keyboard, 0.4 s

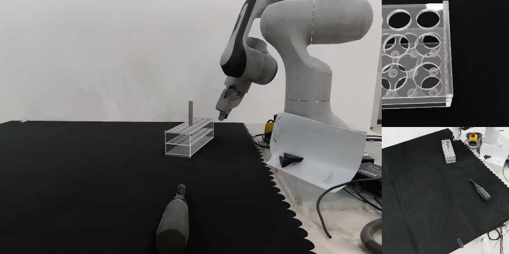R 117 185 1065, -35 93 14, 38 1 92, 31. Camera 272, 0 21 98, 100 0 0

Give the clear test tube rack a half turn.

> a11 f18 w7 q1 l1 z2
